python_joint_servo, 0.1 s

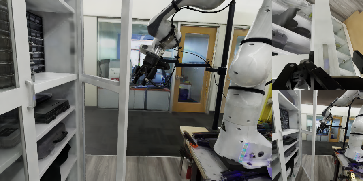R joints -36 -14 -7 -145 41 128 -109, 398 -226 225, 41 33 -85, -63 78 0, 71. Camera 383 568 346, 3 -98 -20, -100 -4 5
arm.servo_j([-0.630, -0.252, -0.118, -2.534, 0.712, 2.242, -1.895])
arm.gripper.move(0.071)

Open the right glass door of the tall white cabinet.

finish()
